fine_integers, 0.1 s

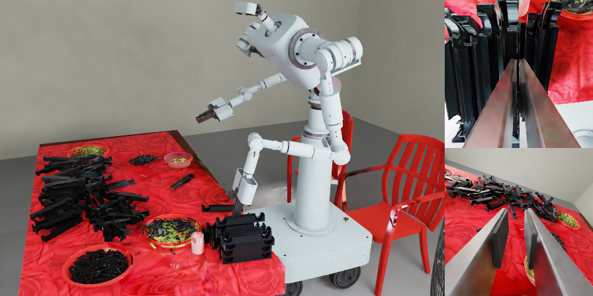R 283 -418 336, 94 0 -35, 10 -95 29, 18. L 369 326 144, 25 -3 -97, -13 -99 0, 2. Camera 927 1671 964, -33 -88 -34, -94 35 0
28303,-41848,33580,24144,3744,16740,1801,36937,32592,14441,30907,-2088,4029,178

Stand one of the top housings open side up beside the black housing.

28311,-41845,33594,24154,3748,16730,1650,37040,32580,15919,30862,-2174,4093,0
